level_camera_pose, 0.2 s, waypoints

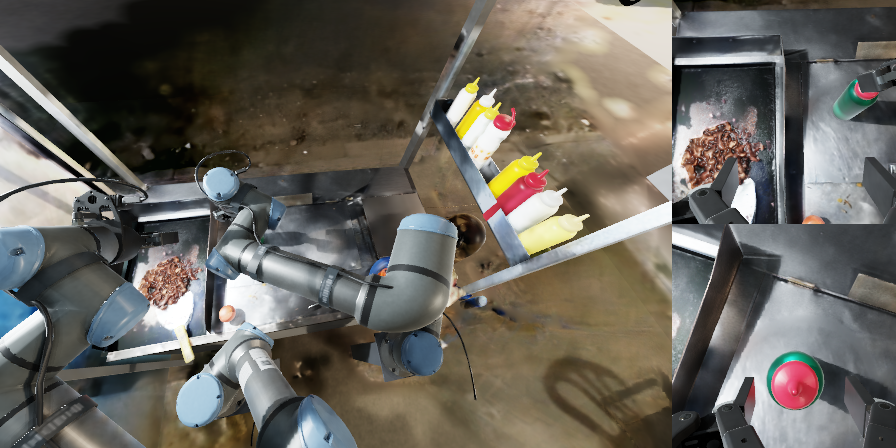R -281 732 421, -17 94 29, 87 0 49, 66. L -408 562 243, -9 87 49, 99 1 15, 88. Camera 982, 7 88 47, 100 -8 0
R430683355483594529587500549066 L398640311491587549599501515088

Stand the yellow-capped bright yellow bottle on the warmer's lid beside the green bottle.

R430683355483594529587501549066
